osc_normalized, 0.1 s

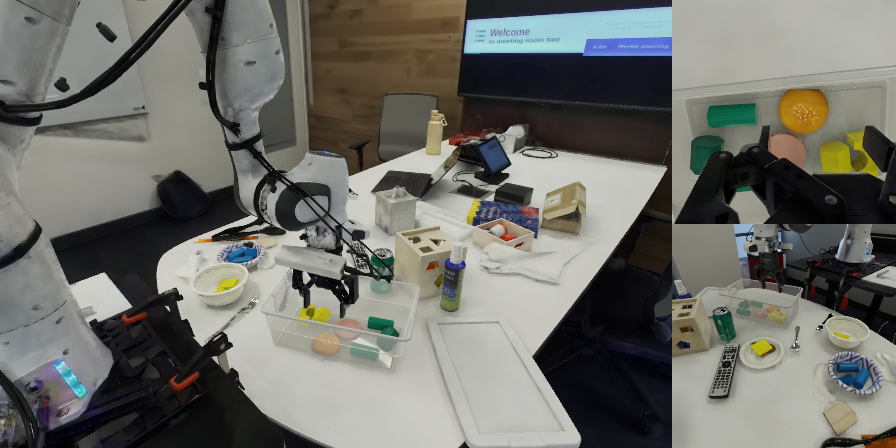R 447 -112 106, -9 -3 -99, -34 94 0, 82. Camera 13 -581 631, 64 63 -44, 69 -72 -2

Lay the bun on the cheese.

[0.000, 0.002, -0.075, 0.000, 0.000, 0.000, -0.87]
